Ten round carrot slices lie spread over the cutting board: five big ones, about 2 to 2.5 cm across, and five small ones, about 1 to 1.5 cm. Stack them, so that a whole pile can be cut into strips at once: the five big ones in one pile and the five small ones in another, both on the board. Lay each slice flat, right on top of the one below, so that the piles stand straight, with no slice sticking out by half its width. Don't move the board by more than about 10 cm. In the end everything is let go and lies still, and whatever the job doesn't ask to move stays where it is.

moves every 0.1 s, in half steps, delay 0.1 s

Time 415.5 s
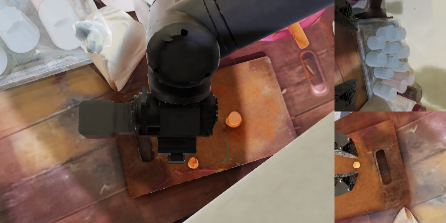C579 R503703278500600501499499600028e561600308 L414664276494559580600498509093e464653169

R498502499499500502480
R497500501499500502485
hold
hold
hold
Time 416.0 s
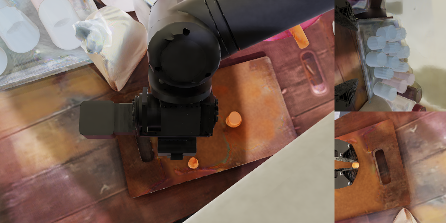C579 R502704278499600500499500600009e562602308 L414664276494559580600498509093e464653169

hold
R500478500
R500456500
R507452492
R516458482
R523478474
R522492477
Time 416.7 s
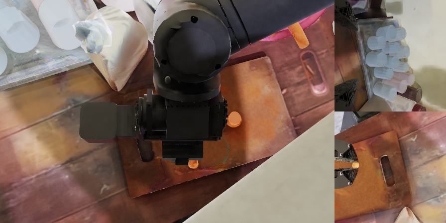C579 R505695275499600500499500600009e564598309 L414664276494559580600498509093e464653169

R521500479
R516502482
R513506485
R510506487
R510504488
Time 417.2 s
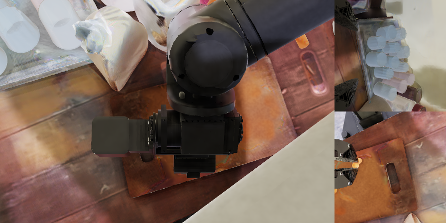C579 R508695271499600500499500600009e566598310 L414664276494559580600498509093e464653169

R509504490
R508502494e507514498
R506504494e505516497
R505506491
R504506493
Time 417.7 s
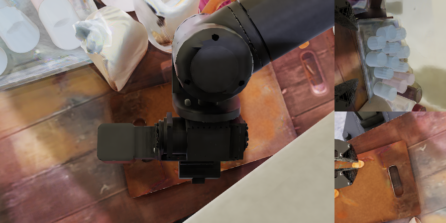C579 R510696269499600500499500600009e568601309 L414664276494559580600498509093e464653169

R503502499
hold
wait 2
R502506501
R502510501
R503510499
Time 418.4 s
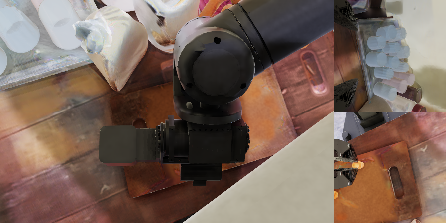C579 R510697268499600500499500600009e568601309 L414664276494559580600498509093e464653169

R500506500498500499518
R500504500500500500518
R500502500500500500515
R501502498500500500506
hold
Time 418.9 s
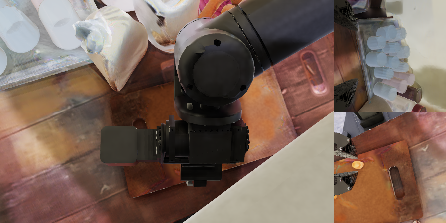C579 R510698268499600500499500600025e568602309 L414664276494559580600498509093e464653169

hold
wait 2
R500486500
R500472500
R506446506500500500515
R513430510500502500515
